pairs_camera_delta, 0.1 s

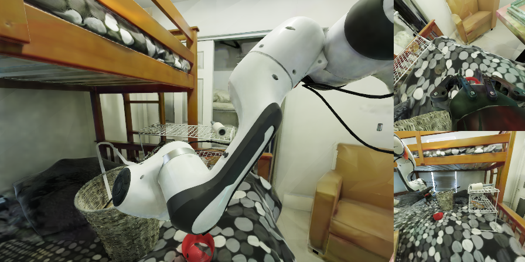R 47 271 521, 55 49 67, 38 57 -73, 45. Camera 556, 0 -98 -20

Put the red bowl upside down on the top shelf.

position x=+0 y=+44 z=-4 rotation rx=-1.8 ry=-3.7 rz=-8.9 grip=-1
